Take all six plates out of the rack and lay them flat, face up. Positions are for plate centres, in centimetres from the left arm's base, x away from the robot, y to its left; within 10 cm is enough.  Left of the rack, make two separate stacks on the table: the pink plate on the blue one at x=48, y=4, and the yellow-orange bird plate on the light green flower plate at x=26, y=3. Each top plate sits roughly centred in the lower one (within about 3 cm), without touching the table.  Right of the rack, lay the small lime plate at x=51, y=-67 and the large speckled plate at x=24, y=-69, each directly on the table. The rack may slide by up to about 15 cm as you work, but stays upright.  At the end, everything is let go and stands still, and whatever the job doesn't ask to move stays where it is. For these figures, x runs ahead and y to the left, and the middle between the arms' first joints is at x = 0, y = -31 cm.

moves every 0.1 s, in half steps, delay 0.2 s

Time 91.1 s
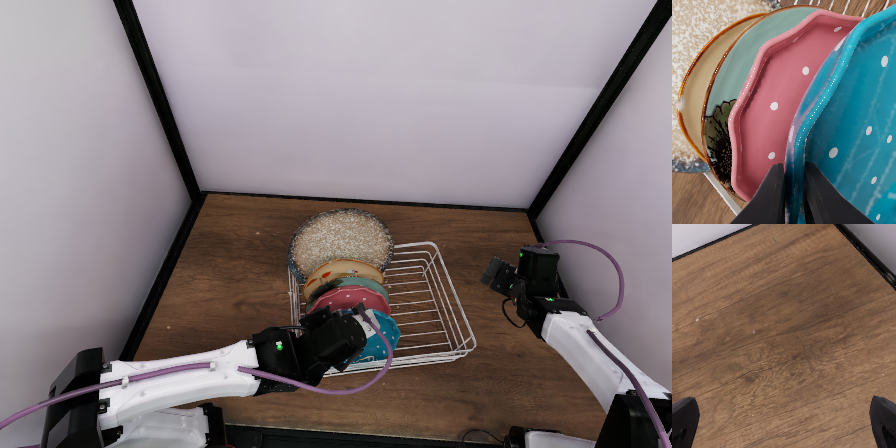C548 R610681370528563572588514454088 L506671337529556577548561437009

L504502500498502498492
L504502500
L504502498
L504502498
L504502498
L504502500
hold
L504502498
L504502498
L504502498
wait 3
L504502498
L503498492504502500492
L505492486510502501492
L505484482514502501492
L505476480518500501492
L503466482516500501492
L501458486514500499492
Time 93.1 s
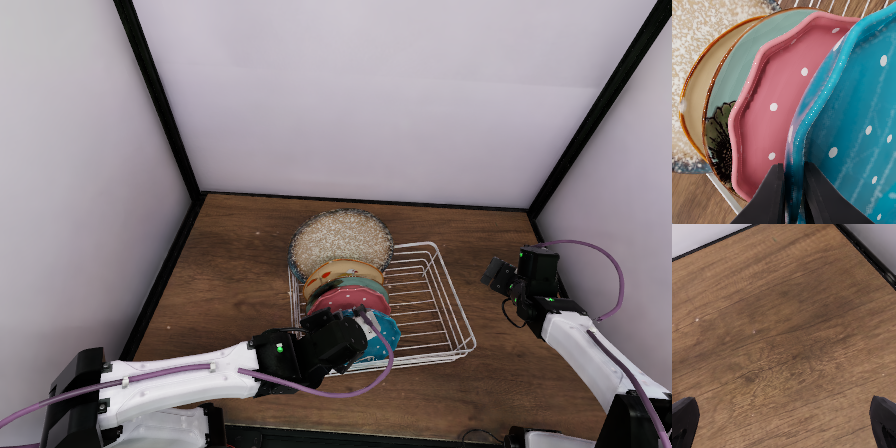C548 R610681370528563572588514454088 L507671337529555578547563438009

L500460492510498497492
L500462494510498497492
L498462496510498495492
L498462496510498495492
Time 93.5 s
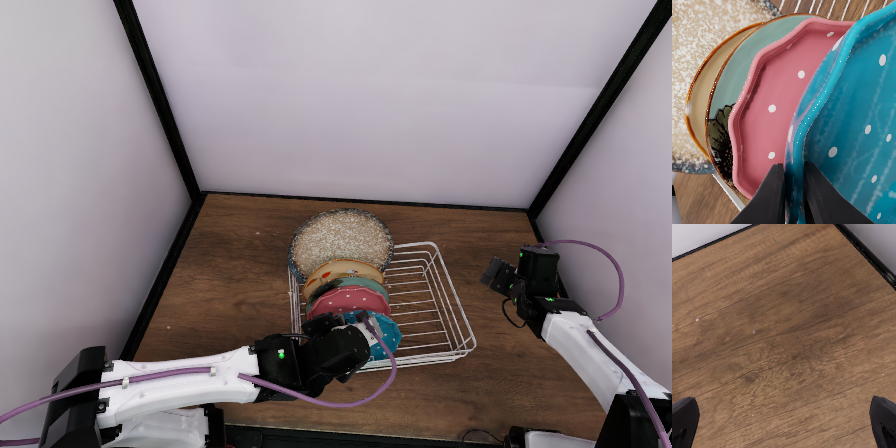C548 R610681370528563572588514454088 L507670335529553580545566440009

L498462496508498496492
L498462496508498496492
L498462498508498496492
L498464500508498494492
L500466504505496492492
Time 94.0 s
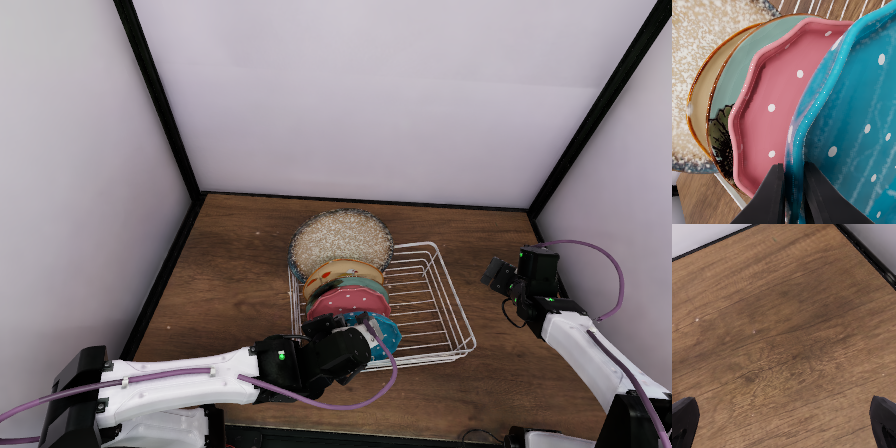C548 R610681370528563572588514454088 L507670334529553580544567440009

L500470504505496490492
L502474506505496490492
L506478508505496488492
L506480508505496490492
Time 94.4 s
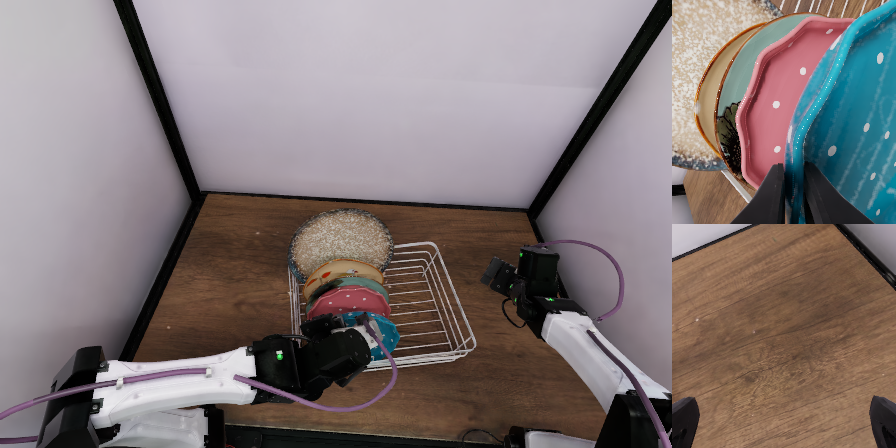C548 R610681370528563572588514454088 L506668334528553580542568440009

L506484508503496490492
L506486508503496492492
L506488508503496492492
L506490506503496492492
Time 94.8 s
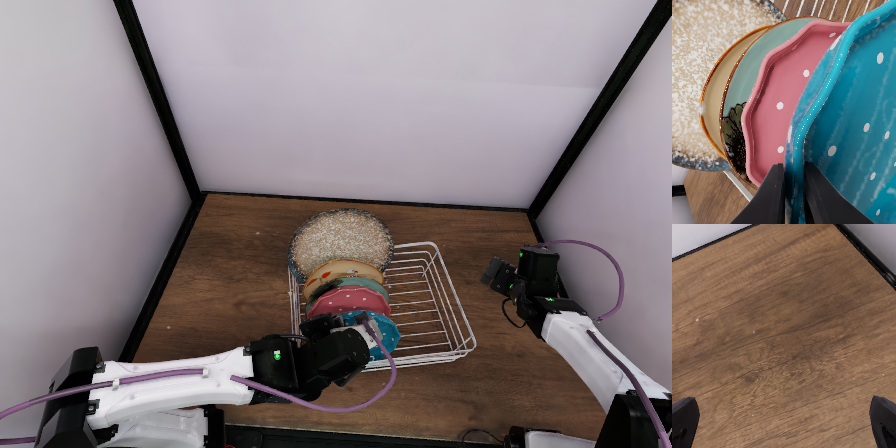C548 R610681370528563572588514454088 L506667334529552580543568440009

L504494506502496494492
L502498504
hold
hold
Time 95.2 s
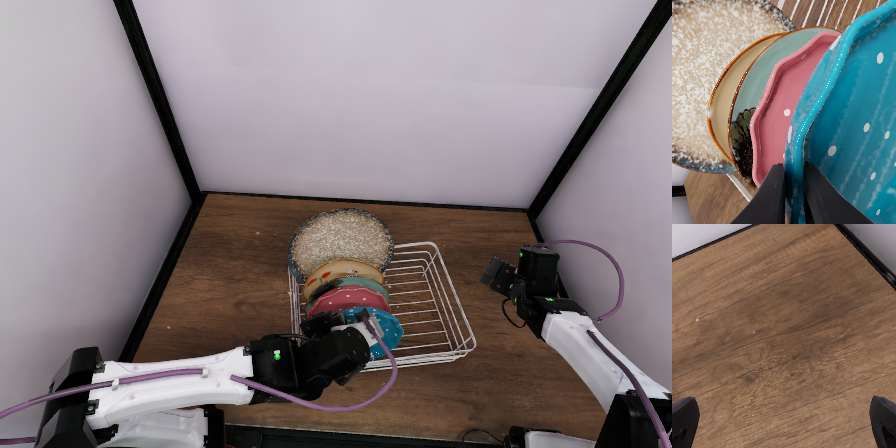C548 R610681370528563572588514454088 L507665334529550582546567442009

L500504500
L500504500
L500504500
L500504500
L500504498
L500504498
L500504498
L500504500
L500496500
L498486502
L498476502
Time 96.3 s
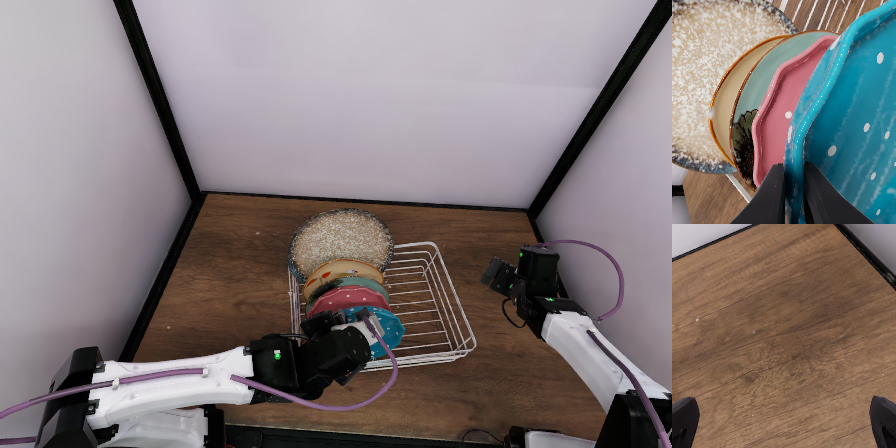C548 R610681370528563572588514454088 L507665334530549582547567443009

L496472502
L494472502
L490474503498502506492
L488476503498502508492
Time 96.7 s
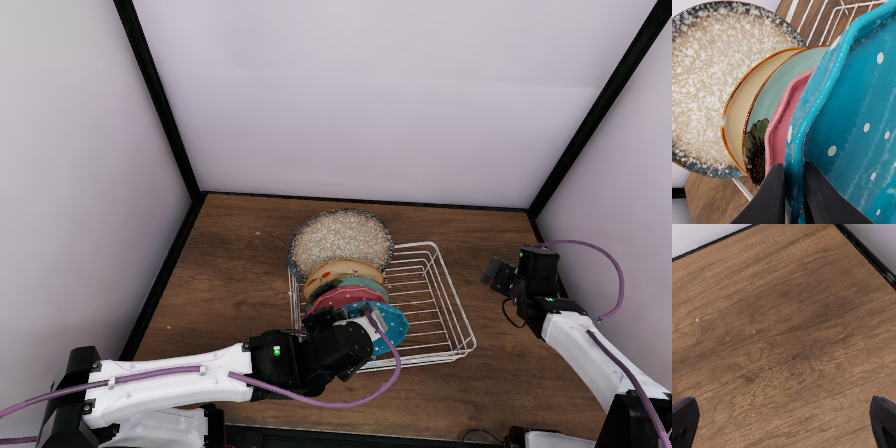C548 R610681370528563572588514454088 L509660335531548582549566443009

L488476503499502510492
L490488501499504510492
L490498501499504510492
L492510500497504510492
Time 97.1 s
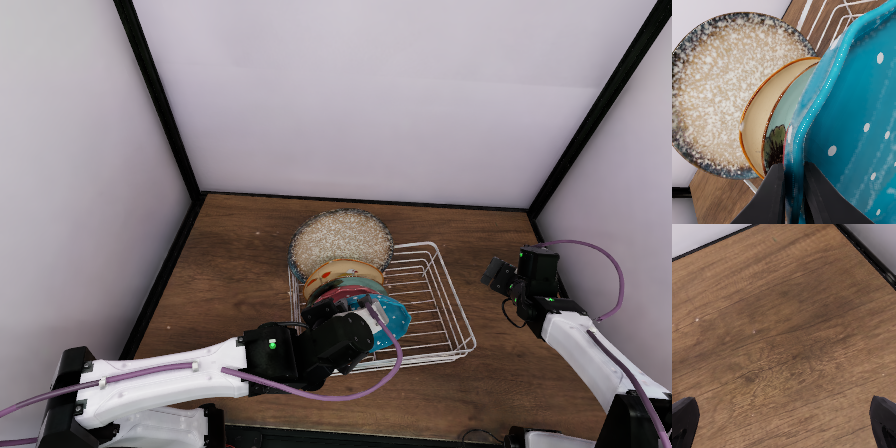C548 R610681370528563572588514454088 L508655335531547582550566444009

L492512498497504510492
L494512498497504508492
L496510498497504508492
L496508498498504506492
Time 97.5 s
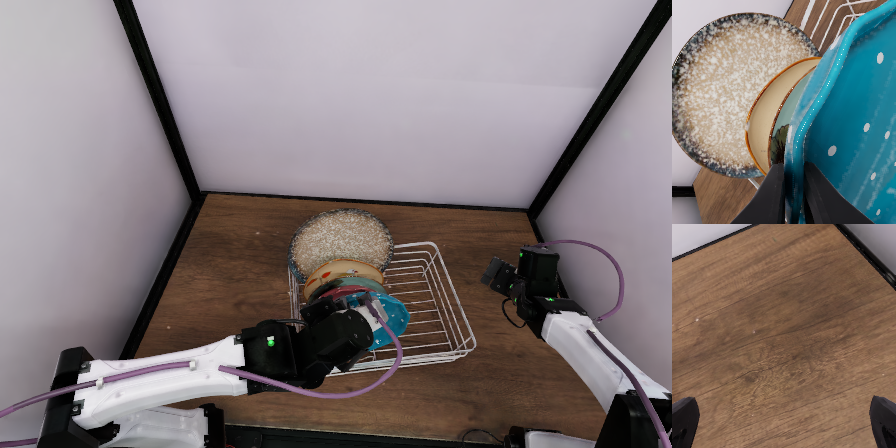C548 R610681370528563572588514454088 L508654336530548583549566444009

L498508498498504504492
L502504496
L502504496
hold
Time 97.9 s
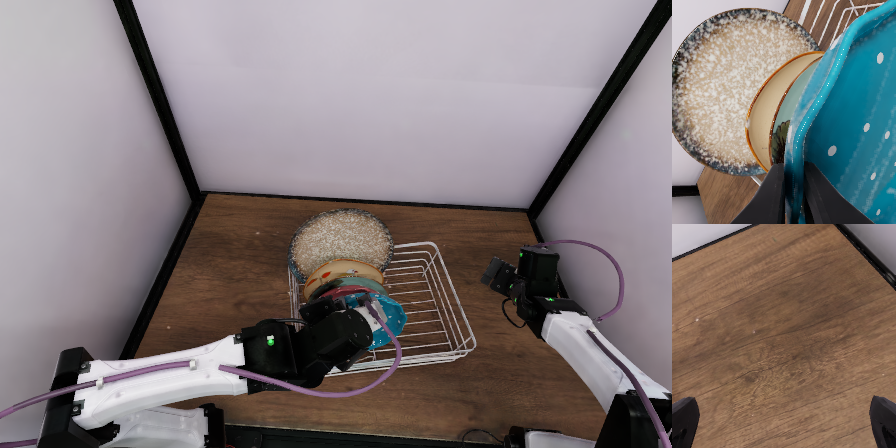C548 R610681370528563572588514454088 L507655336529549582547568443009

hold
hold
hold
L498494500
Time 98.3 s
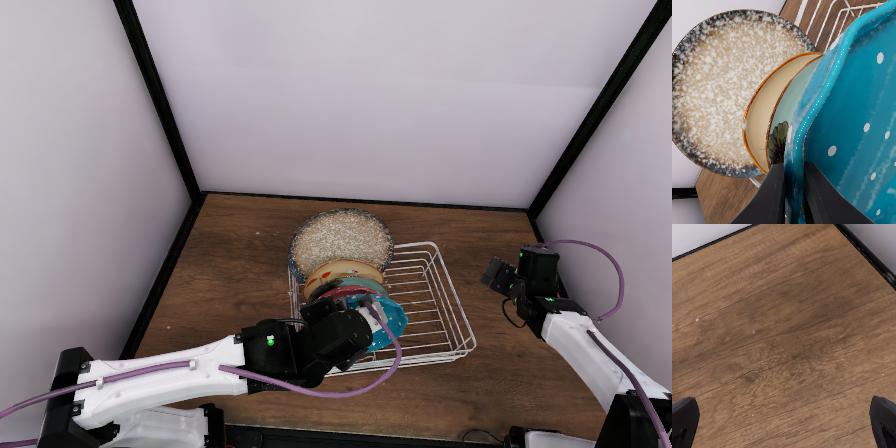C548 R610681370528563572588514454088 L508655335530549582546567442009

L498484502
L498476502
L498466504
L500456506
L500454506
L500456506
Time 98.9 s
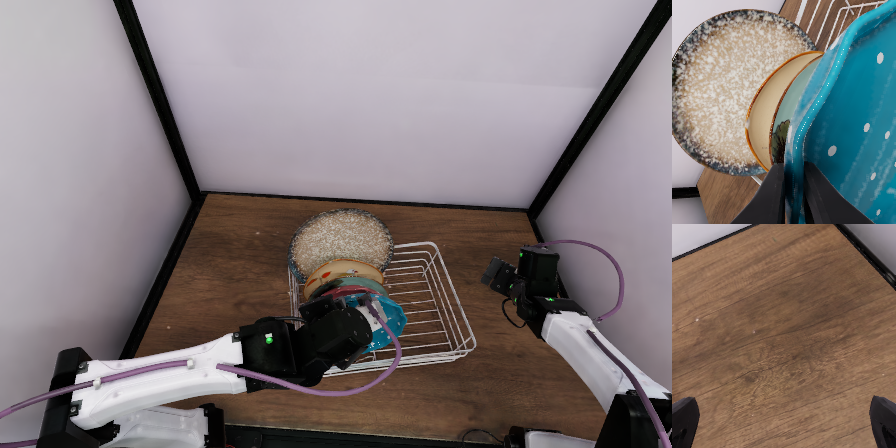C548 R610681370528563572588514454088 L507653335530550581545568442009

L500462506
L500476504
L502490504
L504500502
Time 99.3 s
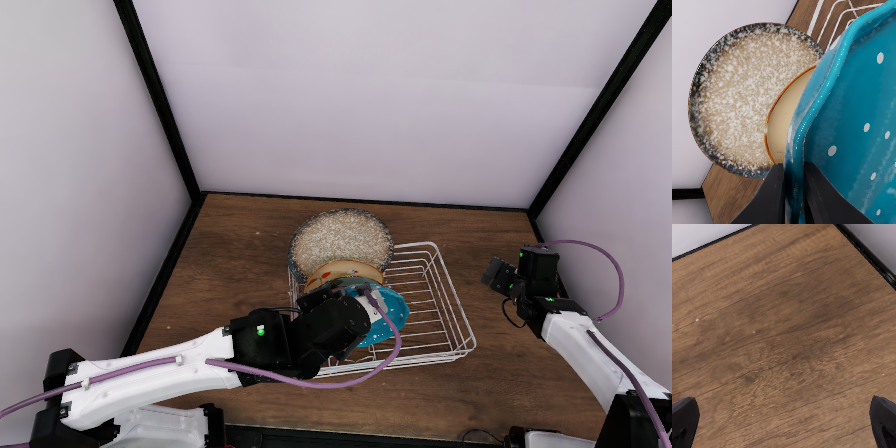C548 R610681370528563572588514454088 L507646336531548582547567443009

L504502502
L506500504
L508498503
L508498503
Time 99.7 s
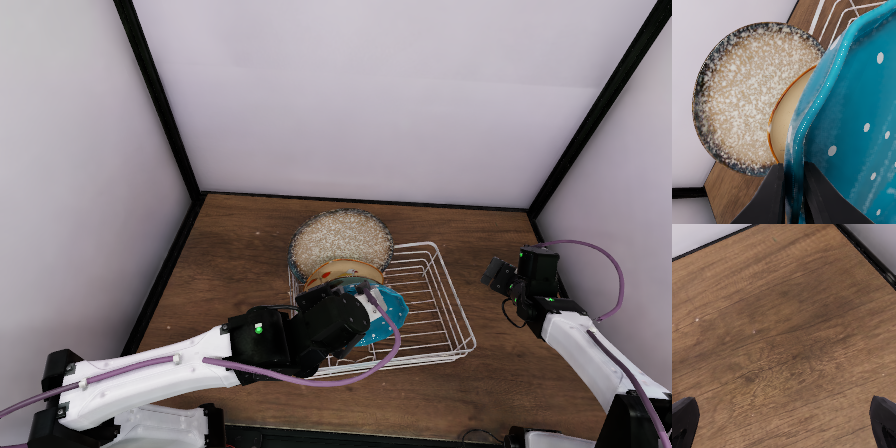C548 R610681370528563572588514454088 L506646336530549582546567442009

L504496502
L502494502
L500496500
L500496500
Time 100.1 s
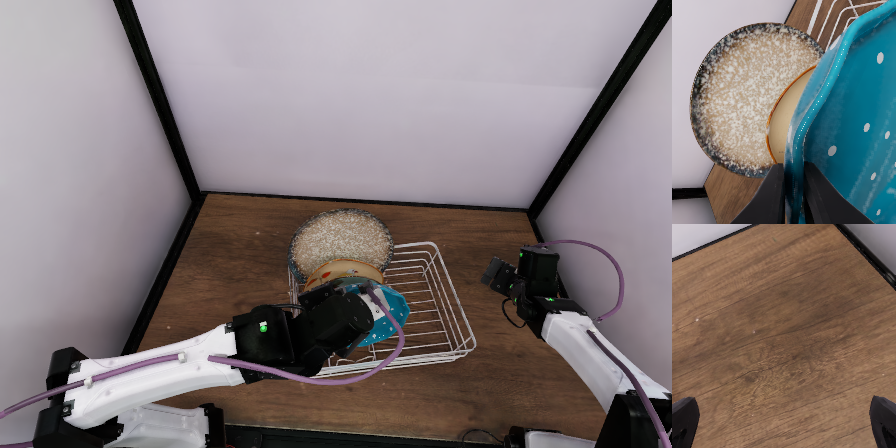C548 R610681370528563572588514454088 L507646336530550581546568442009

hold
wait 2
L492484502496496496492
L484470505490492493492
L465460510483490487492
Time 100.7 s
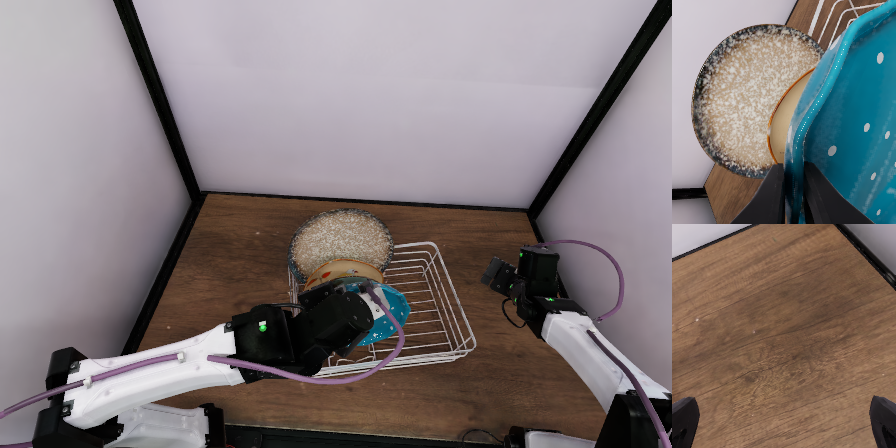C548 R610681370528563572588514454088 L507645336530550581546567442009

L449462513479488485492
L429476514475488486492
L414482509471490486492
L430484500475494486492
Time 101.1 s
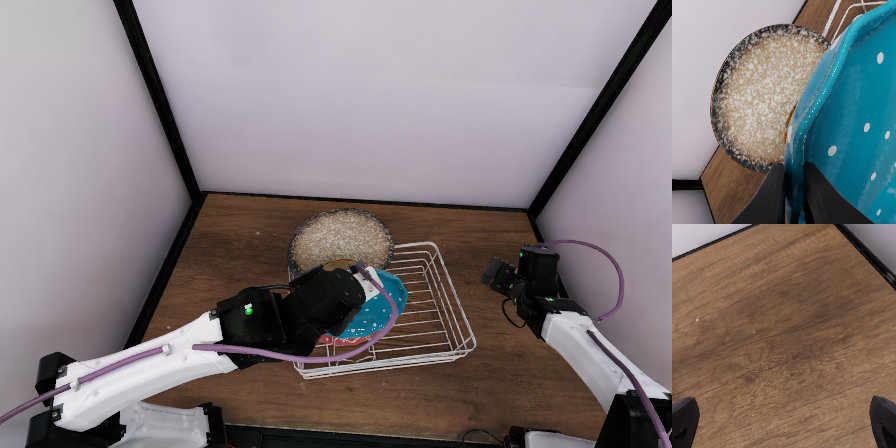C548 R610681370528563572588514454088 L503638340528552581553562442009

L432484498475494482492
L436488500475496480492
L428494504471496478492
L418500509471494478492
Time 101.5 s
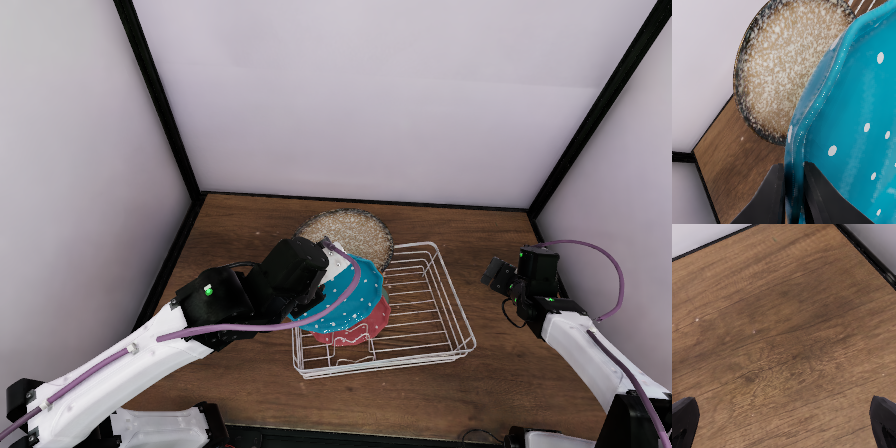C548 R610681370528563572588514454088 L490635344525559577561552441009

L426504505471498478492
L436508502472502476492
L468510494477510479492
L474516496479510477492
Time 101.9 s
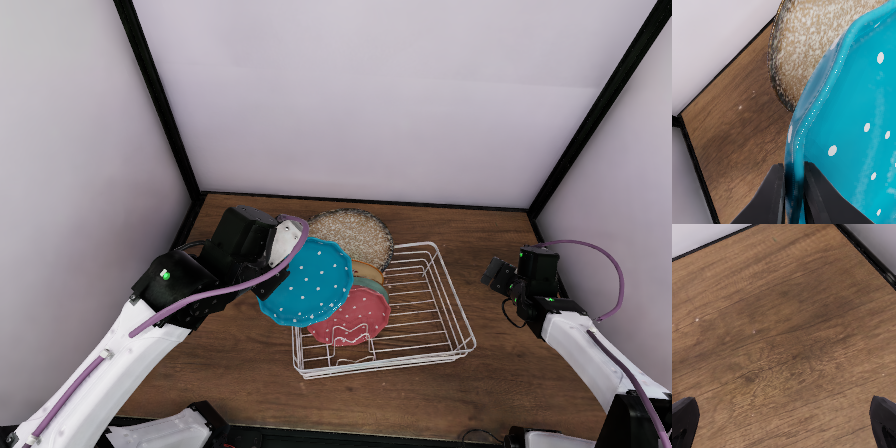C548 R610681370528563572588514454088 L473634349519566573573540445009

L474522500478510475492
L466528506476506469492
L476524507480506475492
L487534511480510475492
